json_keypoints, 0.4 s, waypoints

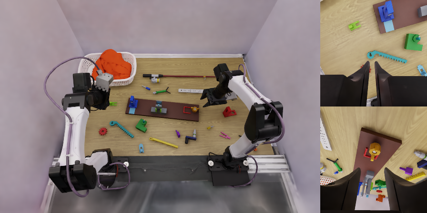R 305 -204 116, 11 12 -99, -98 -17 -13, 42. L 251 293 212, 59 -25 -76, -40 -92 0, 10. Camera -183 49 938, 49 -1 -87, -1 -100 1
{"right": {"points": [292.0, -219.0, 234.7, 335.4, -198.9, 120.3, 274.5, -209.2, 112.3]}, "left": {"points": [179.3, 323.5, 303.2, 244.7, 279.2, 211.7, 256.5, 306.7, 211.7]}}

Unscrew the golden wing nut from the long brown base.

{"right": {"points": [299.1, -210.6, 190.9, 333.1, -197.3, 72.3, 270.5, -192.8, 71.5]}, "left": {"points": [179.4, 323.5, 303.5, 244.8, 279.0, 211.9, 256.8, 306.9, 212.0]}}
